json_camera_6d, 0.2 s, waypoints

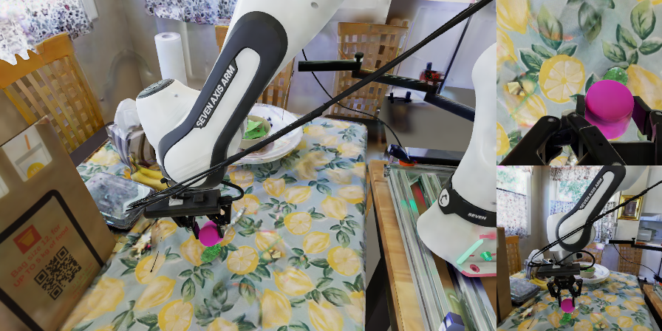R -87 150 694, 18 80 57, -98 10 16, 51. Camera 664, 0 -75 -66
{"arm": {"position": [-0.087, 0.150, 0.694], "rotation": [-0.072, 0.589, -0.805, -0.981, 0.103, 0.163], "gripper": 0.051}}

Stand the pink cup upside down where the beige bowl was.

{"arm": {"position": [-0.047, 0.203, 0.624], "rotation": [0.142, 0.023, -0.990, -0.961, 0.241, -0.133], "gripper": 0.011}}
